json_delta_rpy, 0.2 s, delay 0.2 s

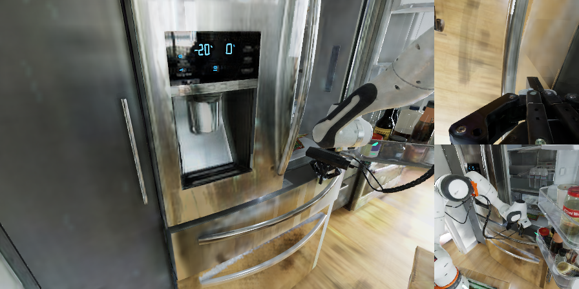R 499 -301 200, 4 -1 -100, 100 1 4, 1. Camera 268 547 747, 65 -63 -43, -70 -71 -2

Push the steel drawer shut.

{"arm": {"position": {"x": 0.3, "y": 0.4, "z": -0.5}, "rotation": {"roll": 0.0, "pitch": 0.0, "yaw": -0.2}, "grip": 0.00}}
